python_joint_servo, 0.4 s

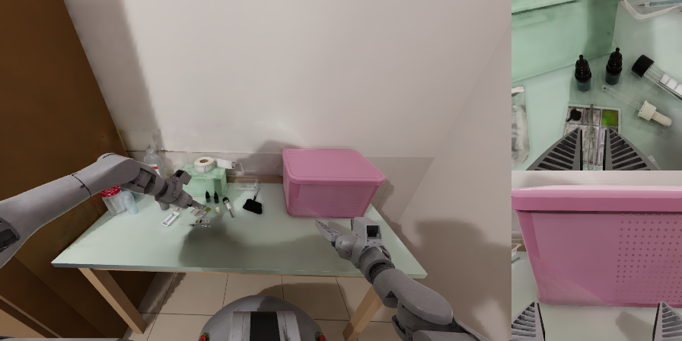R joints -114 0 5 -147 3 -34 3, 331 -256 118, 94 0 -34, 0 -100 0, 118. L joints 31 63 41 -95 -68 58 -2, 496 297 46, 52 -24 -82, -40 -92 1, 23. Base. Camera -119 25 597, 86 0 -50, 0 -100 0
right.servo_j([-1.982, -0.006, 0.095, -2.573, 0.048, -0.592, 0.056])
right.gripper.move(0.118)
left.servo_j([0.540, 1.103, 0.724, -1.666, -1.195, 1.004, -0.038])
left.gripper.move(0.023)
base.move(0.000, 0.000, 0.000)

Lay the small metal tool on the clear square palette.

left.servo_j([0.593, 1.285, 0.590, -1.843, -1.387, 1.074, 0.023])
left.gripper.move(0.080)
